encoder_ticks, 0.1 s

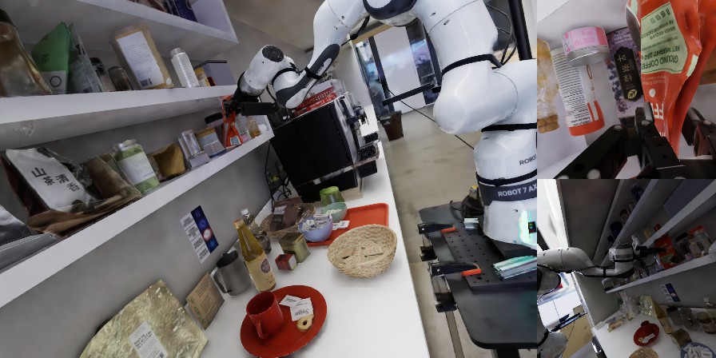R joints -59 14 38 -95 -75 173 84, 751 -278 618, 85 -41 -32, 50 82 26, 29. Camera 236 756 552, 40 -89 -20, -88 -31 -37
1371,2206,2485,962,1195,4018,3004,29

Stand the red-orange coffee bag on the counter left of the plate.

1382,2209,2487,966,1197,3994,2992,0
